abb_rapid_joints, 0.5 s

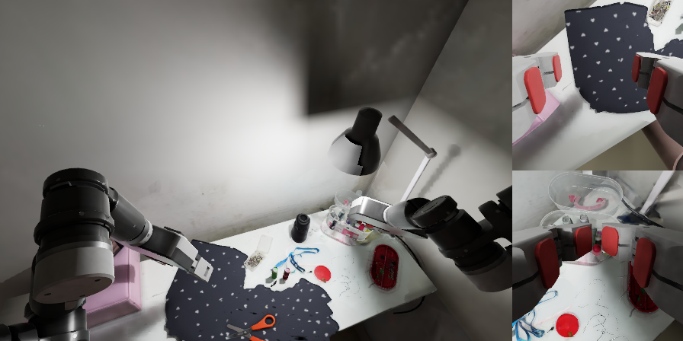R joints 3 72 121 107 35 -57 -32, 488 -347 107, 50 -19 -85, -43 -90 -5, 13. L joints -110 -115 156 -118 0 141 -49, 338 169 133, 20 -7 -98, -37 -93 -1, 104. Torso joints 117. Base. Camera 77 -1 757, 69 -2 -72, -1 -100 1
T_ROB_R: MoveAbsJ [2.6,71.7,121.0,107.2,34.9,-56.7,-31.8], vmax, fine, tool0;
T_ROB_R: g_MoveTo 13.1;
T_ROB_L: MoveAbsJ [-110.3,-115.5,156.3,-117.8,0.2,141.0,-48.8], vmax, fine, tool0;
T_ROB_L: g_MoveTo 104.4;
Set_torso [117.3];
Set_base [0.0,0.0,0.0];

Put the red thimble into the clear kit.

T_ROB_R: MoveAbsJ [2.1,71.9,121.7,104.8,35.0,-55.3,-32.9], vmax, fine, tool0;
T_ROB_R: g_MoveTo 12.9;
T_ROB_L: g_MoveTo 105.7;
